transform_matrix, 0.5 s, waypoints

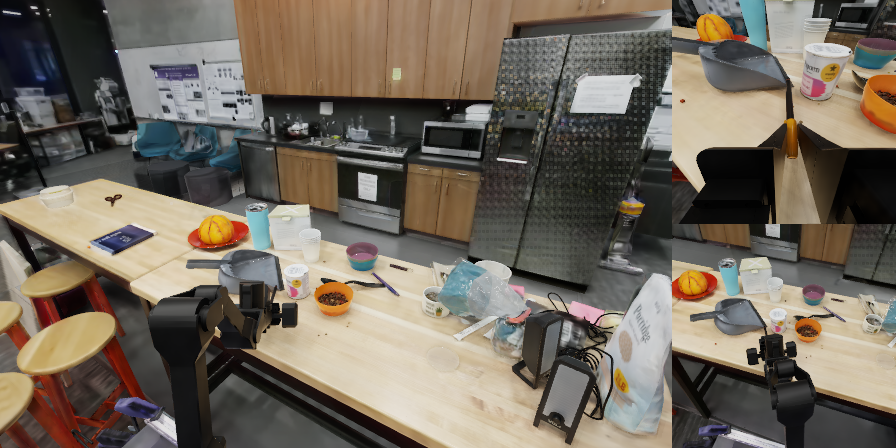R 425 200 47, 79 41 -46, 46 -89 0, 9. Camera -137 -335 660, 80 43 -42, 46 -89 -3
matrix: 0.414 0.456 0.788 0.425 0.207 -0.890 0.406 0.200 0.887 -0.005 -0.463 0.047; gripper: 0.009

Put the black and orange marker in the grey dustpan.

matrix: 0.575 0.475 0.666 0.513 0.153 -0.862 0.483 0.312 0.804 -0.176 -0.568 0.106; gripper: 0.003
